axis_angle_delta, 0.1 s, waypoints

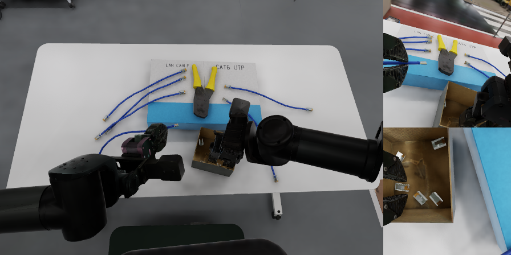R 370 -128 28, 1 -1 -100, -31 -95 1, 21. L 429 47 157, 71 -37 -59, -68 -19 -70, 4. Camera 131 20 862, 40 -7 -92, -2 -100 6

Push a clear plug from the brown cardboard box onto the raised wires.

right position: -0.2 0.2 -1.0; rotation: 0.13 0.27 0.95 0.3; gripper: 1.8
left position: 0.1 0.0 -0.1; rotation: 0.61 -0.57 0.55 0.1; gripper: 0.0
